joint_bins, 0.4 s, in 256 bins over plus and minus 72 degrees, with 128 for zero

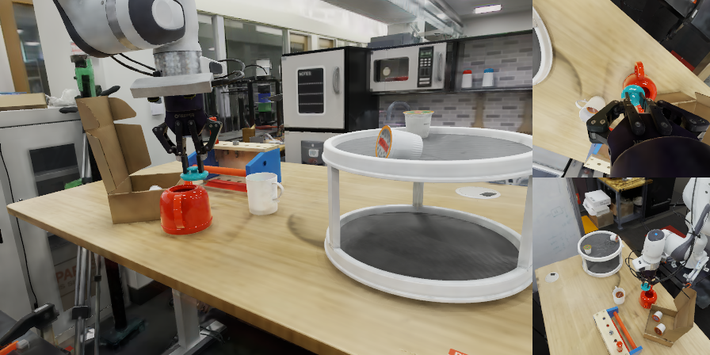R joints 10 0 -3 -140 0 143 -23, 482 64 133, 2 0 -100, -49 87 -1, 27. Camera -15 -446 288, 80 54 -26, 54 -84 -6

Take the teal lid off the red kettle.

119 142 122 126 133 144 109 0
